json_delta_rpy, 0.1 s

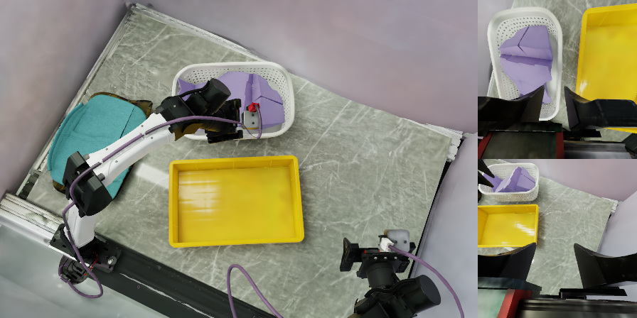R 295 -358 260, 81 39 -44, 43 -90 -2, 86. L 450 61 162, 40 -45 -80, -87 -47 -17, 45. Camera 87 -132 1241, 26 12 -96, 41 -91 0

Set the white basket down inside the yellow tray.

{"left": {"position": {"x": 2.2, "y": -2.7, "z": -11.9}, "rotation": {"roll": 0.4, "pitch": 0.0, "yaw": 0.0}}}
